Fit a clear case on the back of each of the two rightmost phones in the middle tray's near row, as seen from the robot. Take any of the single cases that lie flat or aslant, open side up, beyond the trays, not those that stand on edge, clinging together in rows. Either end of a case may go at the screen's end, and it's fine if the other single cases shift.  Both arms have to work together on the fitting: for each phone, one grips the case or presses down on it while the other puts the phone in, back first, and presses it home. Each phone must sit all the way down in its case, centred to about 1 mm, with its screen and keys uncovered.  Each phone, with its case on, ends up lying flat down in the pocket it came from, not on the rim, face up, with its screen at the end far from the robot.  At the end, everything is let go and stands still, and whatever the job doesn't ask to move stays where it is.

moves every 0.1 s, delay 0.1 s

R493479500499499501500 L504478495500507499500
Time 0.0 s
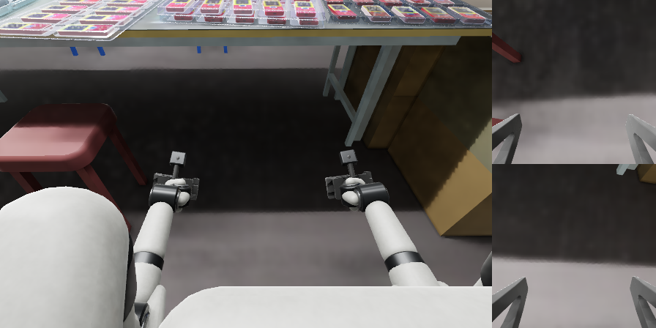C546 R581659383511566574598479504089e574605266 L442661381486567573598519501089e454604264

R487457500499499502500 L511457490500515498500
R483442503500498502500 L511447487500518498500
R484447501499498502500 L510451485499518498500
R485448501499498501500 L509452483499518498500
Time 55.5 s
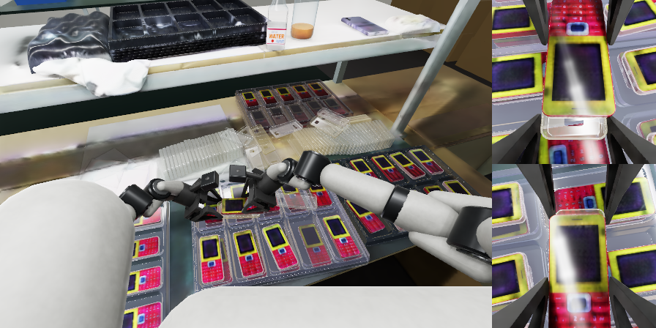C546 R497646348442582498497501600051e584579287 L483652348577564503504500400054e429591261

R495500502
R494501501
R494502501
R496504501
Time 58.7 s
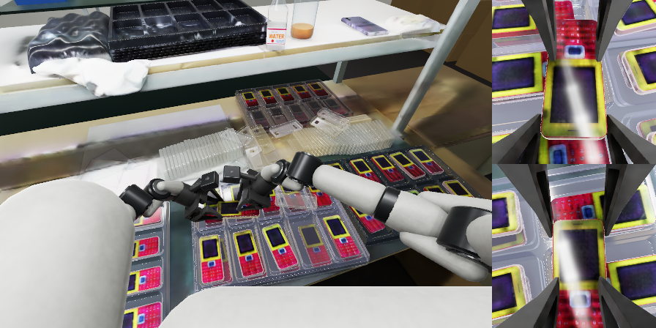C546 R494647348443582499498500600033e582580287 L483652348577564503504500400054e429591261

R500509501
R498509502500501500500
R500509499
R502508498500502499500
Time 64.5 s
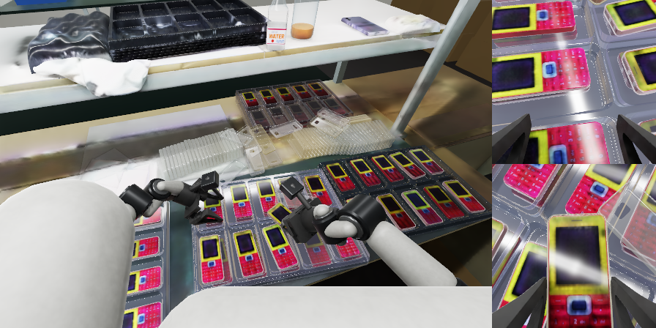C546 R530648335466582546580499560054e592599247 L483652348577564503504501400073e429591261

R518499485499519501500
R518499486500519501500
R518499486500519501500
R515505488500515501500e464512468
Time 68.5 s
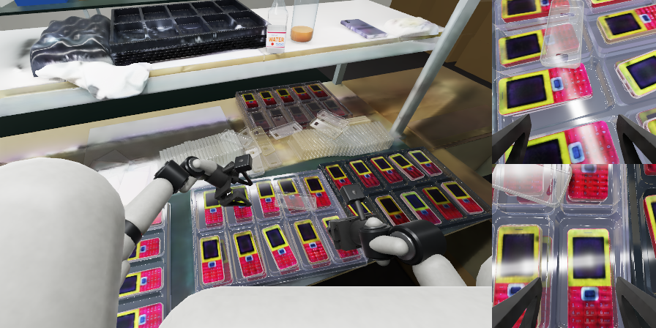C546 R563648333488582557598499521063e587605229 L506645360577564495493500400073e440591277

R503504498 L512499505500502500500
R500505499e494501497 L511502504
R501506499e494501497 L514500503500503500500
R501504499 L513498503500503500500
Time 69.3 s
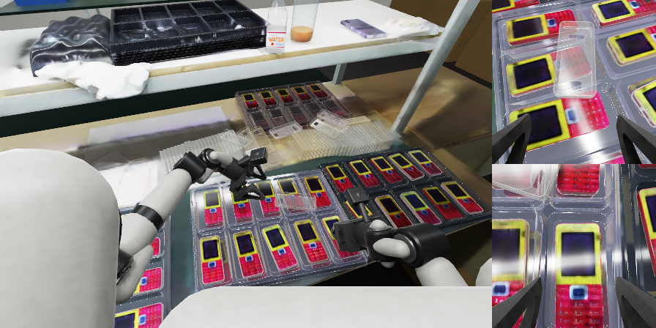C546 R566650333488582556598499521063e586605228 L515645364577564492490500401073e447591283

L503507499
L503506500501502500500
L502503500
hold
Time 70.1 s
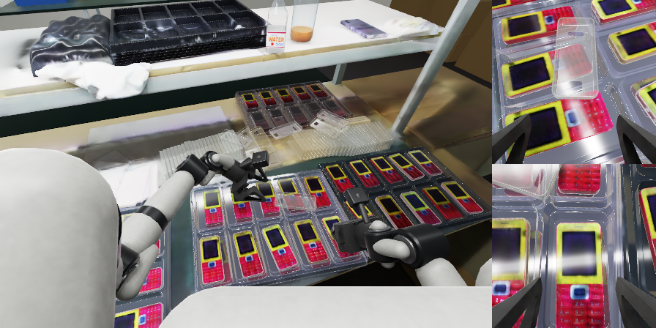C546 R566651333488582556598500521063e586605228 L516647364577564491488501401073e449591284

R499517503 L521509494
R500508505 L518507496
R500502505 L509506498
R498502503 L507508497
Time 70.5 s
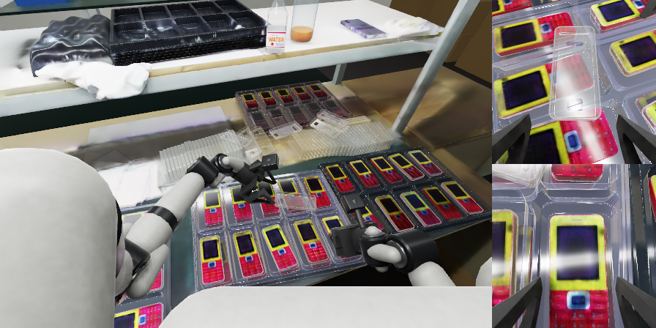C546 R566658333488582555598500521063e586605228 L523649363576564490486502401073e452592285

R499502504e495502501 L507508498499500501500
R499503503e495502501 L508507497
R499500502 L507506498
R498498502 L506506499
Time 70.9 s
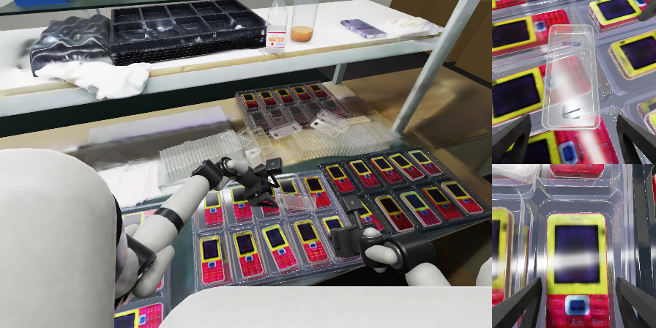C546 R566660334489582555598499521063e585605228 L525652362576564489486500401073e454593285

R499497502 L505506499
R499497502 L505505498
R499497502 L505505498
R499498502 L504504499
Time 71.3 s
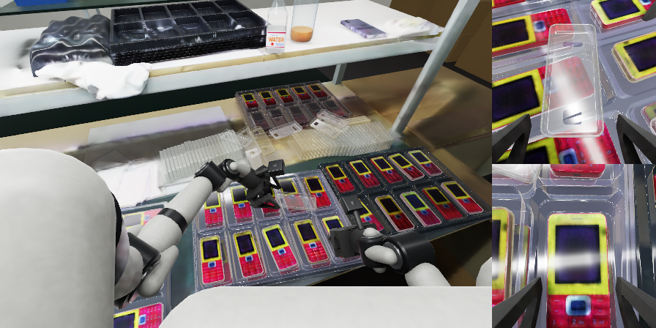C546 R566660334488582555598499521063e585605228 L526654362576564490486500401073e456593286

R499498501 L502503499
R499498501 L501501499500500499494
R499498501 L500501499500500500494
L501501499500500500488
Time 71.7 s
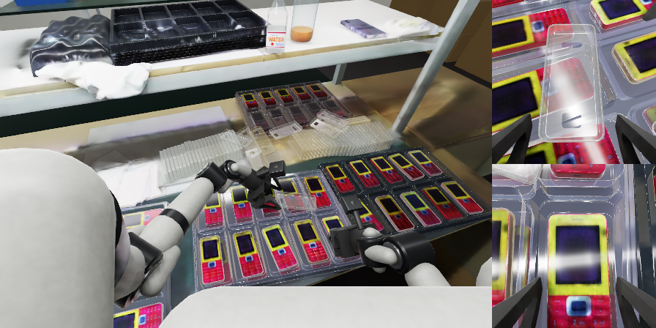C546 R566660334488582556598500521063e585605228 L527654361576564489486500401069e456593286

L500500500500499500488
L500500500500499500488
L500501499500500500488
L500500499500500500488
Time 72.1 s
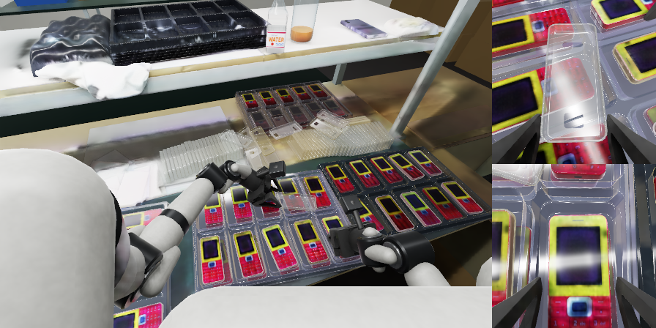C546 R565659334488582556598500521063e585605228 L527655361576564490486500401055e456593286

L500500499500500500488
L500500499500500500494
L501500499500500500494
L501499500500500500494
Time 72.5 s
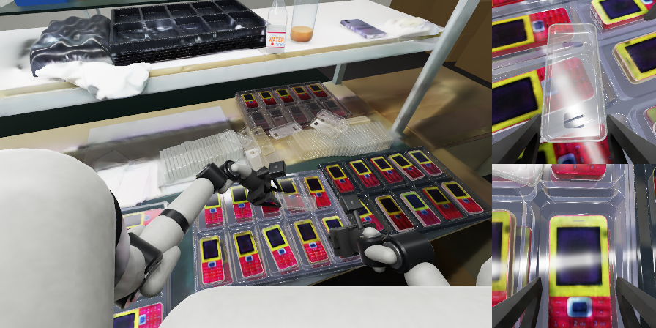C546 R565659334488582556598500521063e585605228 L527655361576564490486500401054e456593286

L500500500500500500504
L500500499
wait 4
R500499500500500500494
R501499500500500500494
R500499500500500500488
R501499500500500500488
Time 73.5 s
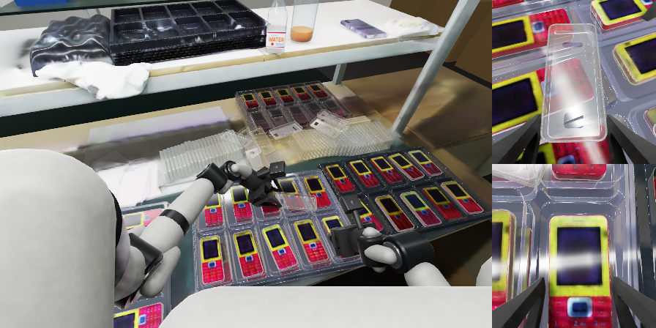C546 R565659334488582556598500521055e585605228 L528655361576564490486501401054e457593286

R501499500500500500488
R501499500500500500488
R500500500500500500494
R500500500500500500494
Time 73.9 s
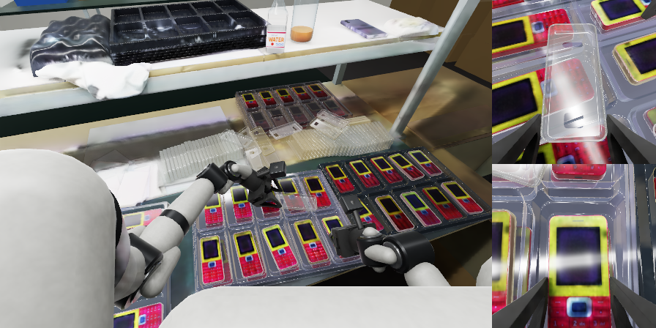C546 R565659334488582556598500521051e585605228 L528655361576564490486501401054e457593286

R500485499500500500494
R500470499500500500504
R496468506501494500500
R493478510500487499500
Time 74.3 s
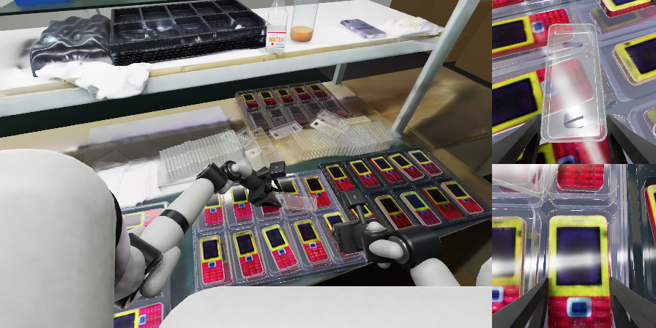C546 R565652334487582556597500523051e587605229 L528655361576564490486501401054e457593286

R492488512500482499500
R490493514500480500500
R489498514499480500500
R492498515500480499500
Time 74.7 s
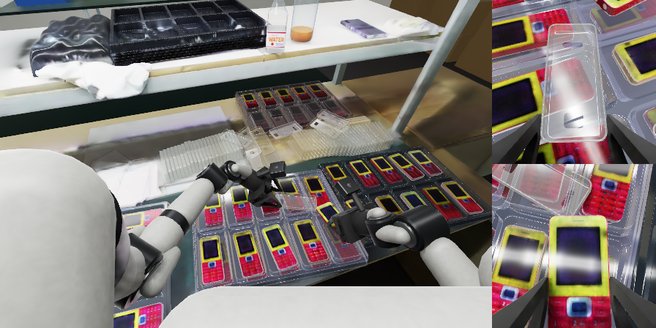C546 R561648339474582551589500545051e597598237 L528655361576564490486501401054e457593286

R492496516501480499500e531468531
R494497515501480499500e526467532
R495496516500480499500
R495496517501481498500
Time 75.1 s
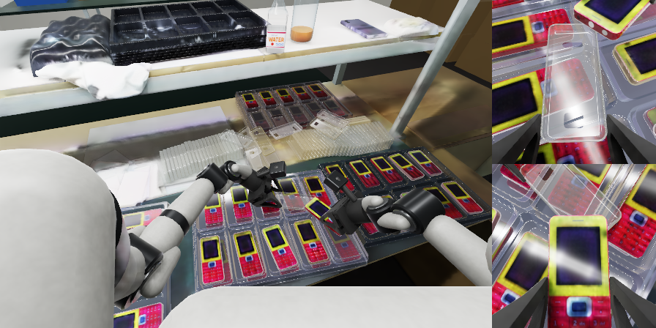C546 R556648343461582543575501566051e607588248 L528655361576564490486501401054e457593286

R494495517501481499500
R492495516501480500500
R494495517501480499500
R493495517501481499500
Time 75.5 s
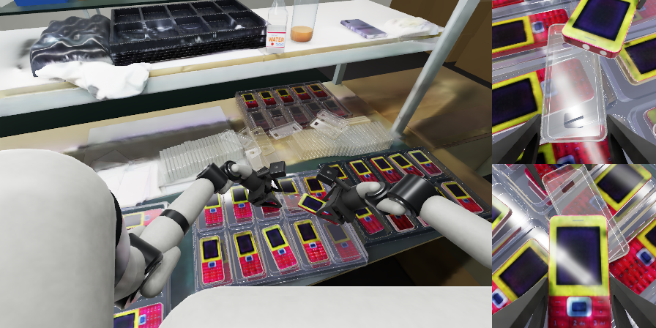C546 R553648349450582528550501586051e610581259 L528655361576564490486501401054e457593286

R489494517501481500500
R489494516500482500500
R493495511500488500500
R494497510501491501500
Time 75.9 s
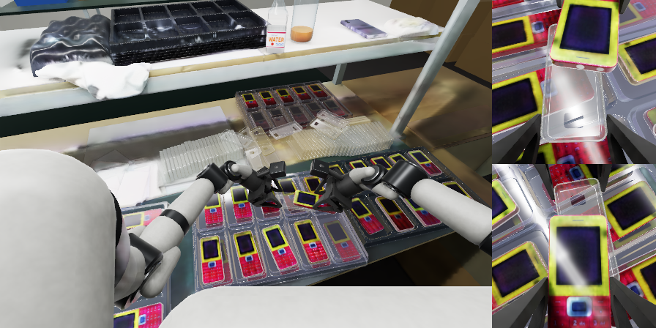C546 R550647355445582515527500596051e608578268 L528655361576564490486501401054e457593286

R493501507500490501500
R494503505499490500500
R494500505500492500500
R496501504500496500500
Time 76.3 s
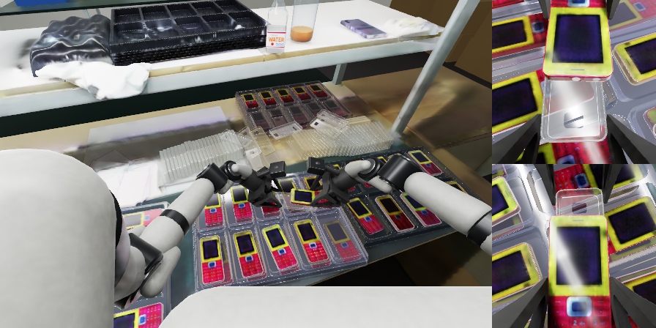C546 R548647357443582508515500599051e605579272 L528655361576564490486501401054e457593286

R498505500
R498508498
R498506498
R498504498
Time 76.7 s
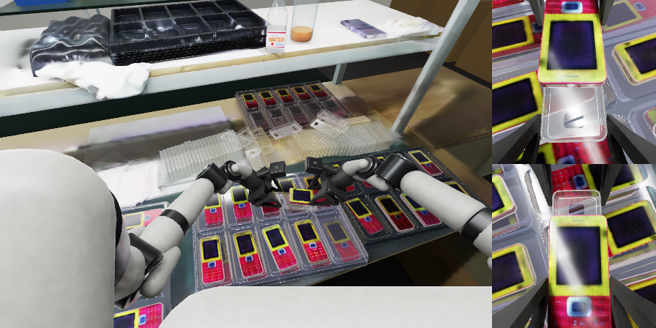C546 R548649359443582507513500599051e604579273 L528655361576564490486501401054e457593286

R498502498
R499502498
R499502498
R500501498
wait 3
R494500501
R488499503
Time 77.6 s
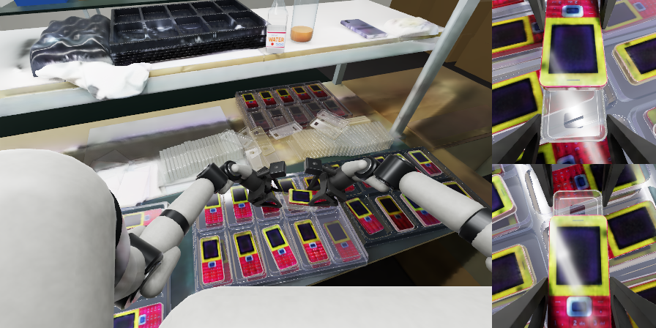C546 R547649358443582507512500599051e603580274 L528655361576564490486501401054e457593286

R485499503
R487497505
R490497506
R490497505
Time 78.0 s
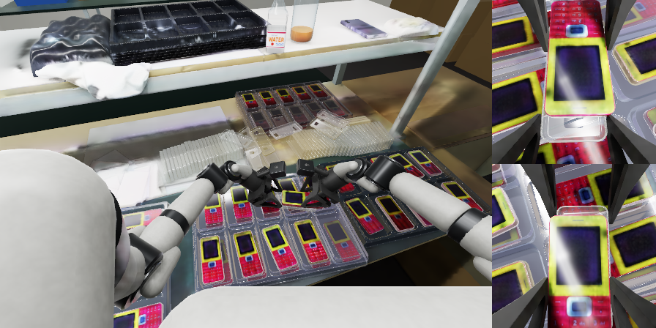C546 R542650358443582506512501599051e601581275 L528655361576564490486501401054e456593286

R492497504
R491500502
R491502501
R492502501
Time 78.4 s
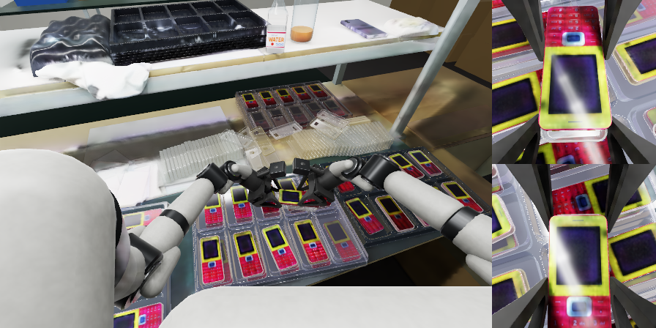C546 R539650359443582506512501599051e600582276 L527655361576564490486501401054e456593286

R495504500
R496506499
R498505500
R499502500
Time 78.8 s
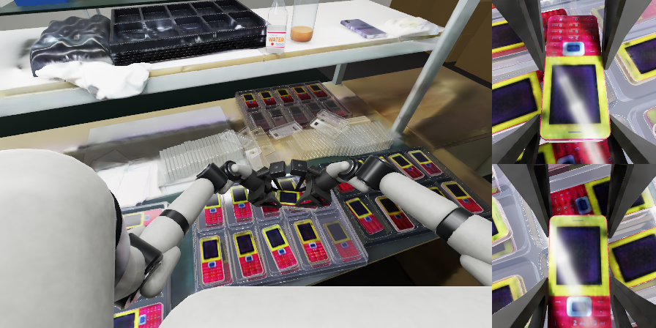C546 R538652359443582506512501599051e598583276 L527655361576564490486501401054e456593286

hold
hold
hold
R499500500501500500514
R499500500501500500510
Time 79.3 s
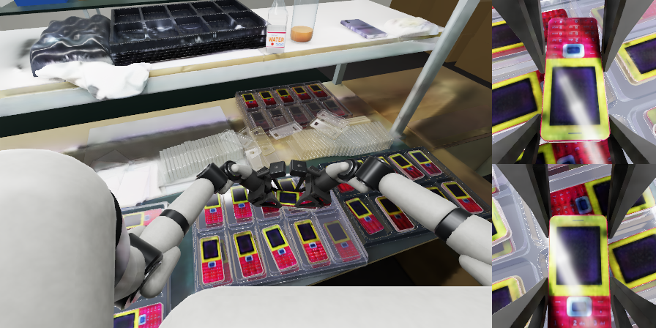C546 R538652359443582506512501599053e598583277 L527655361576564490486501401054e456593286

R500500501501500500506
R501499502
R501499502
R501499501
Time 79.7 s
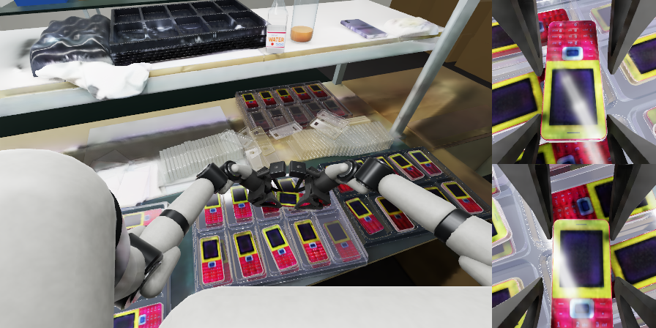C546 R537653359443582506511500599061e598583276 L527655361576564490486501401054e456593286

R502492502
R503486502499501500500
R502488501499500500494
R502493502500500500494
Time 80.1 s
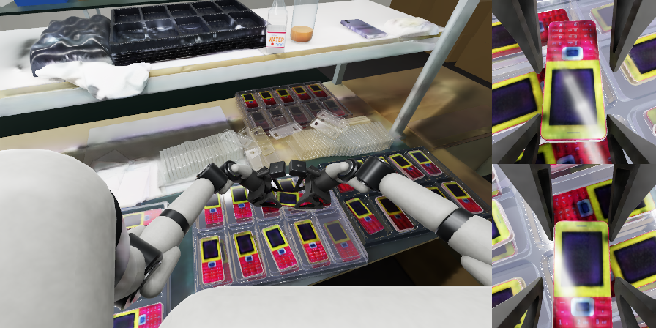C546 R538651359443582507512500599060e599583276 L527655361576564490486501401054e456593286

R501496501500500500488
R501496500499500500488
R501497500499500500488
R501497500499500500489
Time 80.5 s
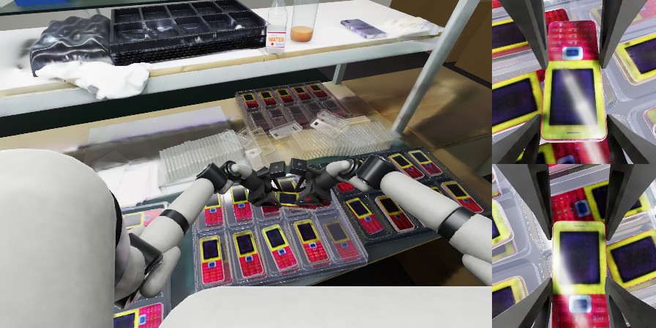C546 R538650359443582507512500599043e599582276 L527655361576564490486501401054e456593286

R500497500500499500492
R500497501
R500498500
hold
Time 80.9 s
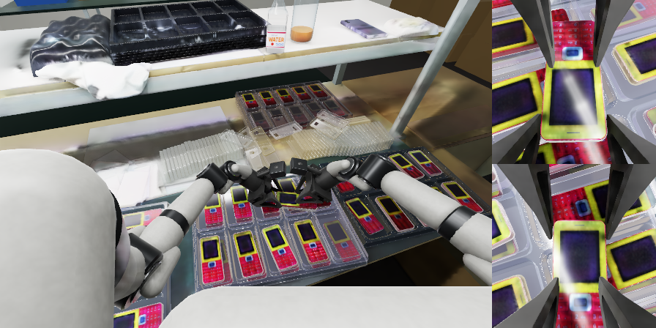C546 R538650359443582507512500599034e599582276 L527655361576564490486501401054e456593286

hold
R500503500
R499507500
R499510500
R498512499
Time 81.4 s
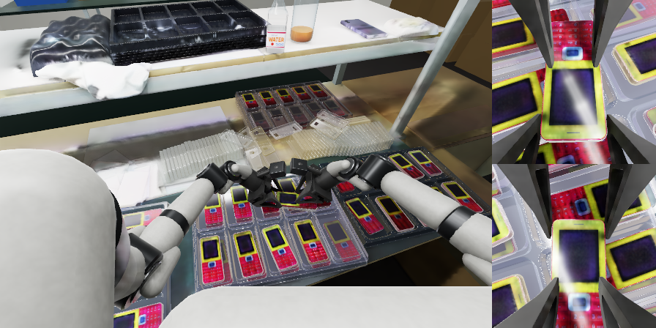C546 R538651360443582507512500599034e599582277 L527655361576564490486501401054e456593286

R499510497499501500500
R500510495
R502511494498501499500
R503512493
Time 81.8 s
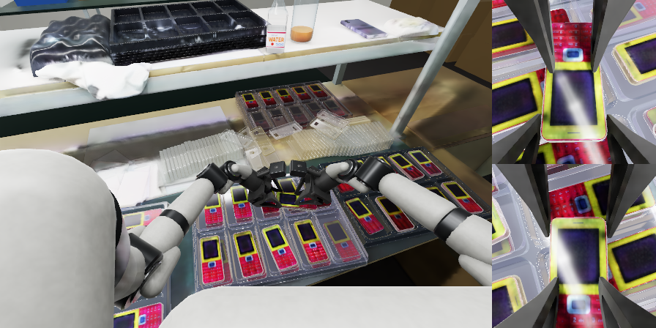C546 R538653359443582506512501599034e598583277 L527655361576564490486501401054e456593286

R502508496
R502508496
R499503499
R497498502501501500500
R498494503
R500491503
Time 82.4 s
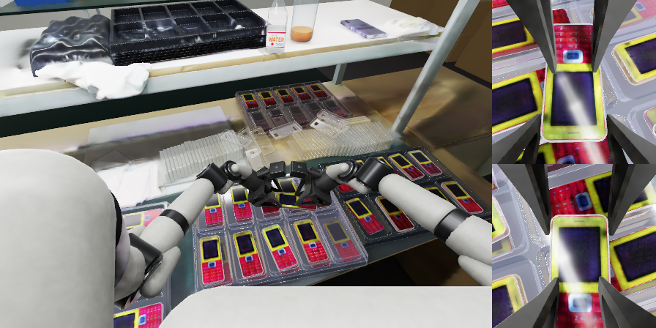C546 R538653359444582506512501599034e598583277 L527655361576564490486501401054e456593286

R499492502501500501536
R500496501500500500536
R500497501500500500522
R500498502
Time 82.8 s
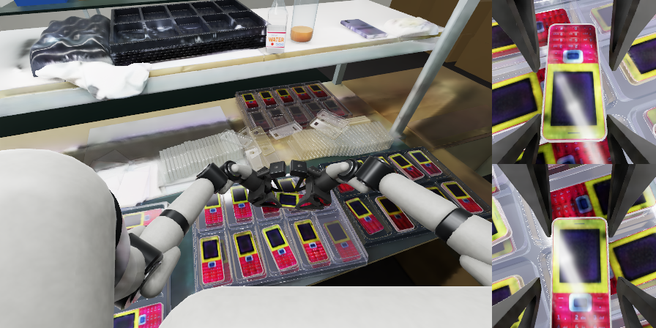C546 R538652359444582506512501599067e598583276 L527655361576564490486501401054e456593286

R499498501
R499497501
R499497501
R499501501
R499505500
R499506499
R498507499
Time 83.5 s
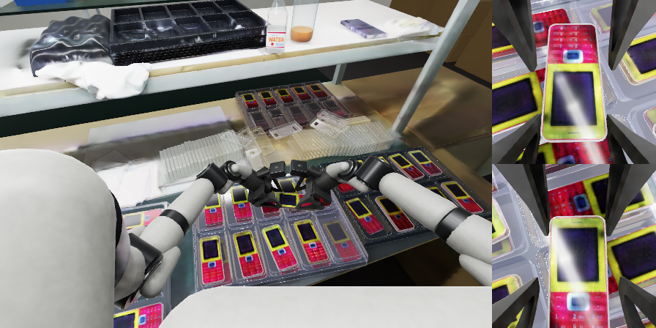C546 R538653360444582506513501599068e598583277 L527655361576564490486501401054e456593286

R498507499
R499507499
R499504499
R499503499
